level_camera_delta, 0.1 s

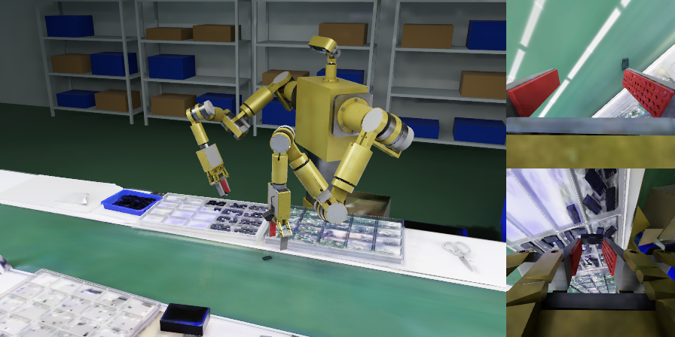R -123 770 1833, 39 90 -20, 52 -4 85, 31. L 82 757 1357, 0 100 1, -34 -1 94, 83. Camera 870, 0 34 94, 100 0 0

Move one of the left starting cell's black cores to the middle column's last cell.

R484514483504520504497 L500500500500500500500
